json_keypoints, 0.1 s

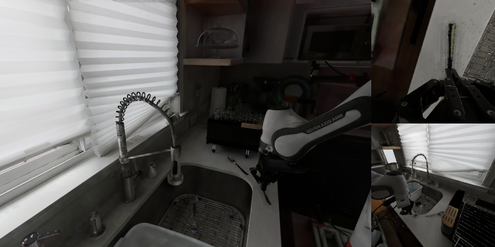R 298 -156 35, 0 -1 -100, 94 35 0, 6. Camera 327 533 549, 41 -84 -36, -90 -44 0
{"arm": {"points": [297.6, -155.1, 155.4, 285.8, -160.5, 35.3, 310.4, -151.3, 35.4]}}

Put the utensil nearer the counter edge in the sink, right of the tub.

{"arm": {"points": [349.0, -135.4, 196.1, 339.7, -139.0, 76.1, 358.6, -132.5, 76.1]}}
